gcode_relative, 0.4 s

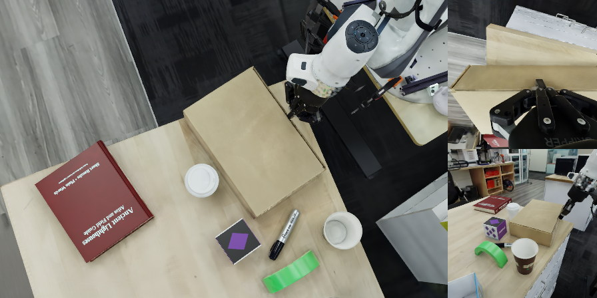R 442 95 81, 34 2 -94, -5 100 0, 0. Camera 770 309 1350, -11 -18 -98, -85 52 0

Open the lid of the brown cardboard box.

G91 G1 X1.1 Y0.6 Z6.4 A0.0 B0.0 C0.0 S0.1
